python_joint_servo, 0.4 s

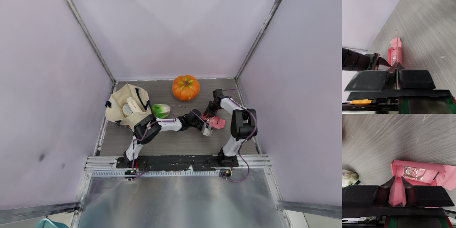R joints 3 100 65 -39 -10 33, 335 -236 43, 25 20 -95, -43 -85 -29, 17. L joints -61 122 79 13 24 60, 241 -224 82, 2 -89 -45, -70 31 -65, 1. Camera -170 16 951, 50 2 -87, -1 -100 -3
right.servo_j([0.060, 1.751, 1.132, -0.679, -0.179, 0.577])
right.gripper.move(0.017)
left.servo_j([-1.067, 2.126, 1.375, 0.233, 0.411, 1.046])
left.gripper.move(0.001)

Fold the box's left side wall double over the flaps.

right.servo_j([0.036, 1.720, 1.090, -0.604, -0.279, 0.549])
right.gripper.move(0.016)
left.servo_j([-1.067, 2.124, 1.380, 0.212, 0.403, 1.034])
left.gripper.move(0.000)
